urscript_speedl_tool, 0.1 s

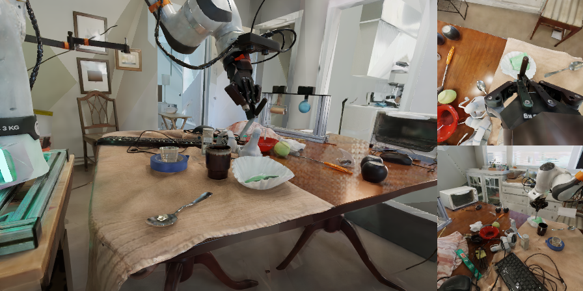R 93 52 605, 32 90 -30, -72 2 -69, 10. Camera 236, 1 23 97, 100 -6 0

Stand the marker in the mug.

speedl(in_tool([-0.108, 0.082, 0.008, 0.06, 0.50, -0.38]), a=5)
rq_move(255)
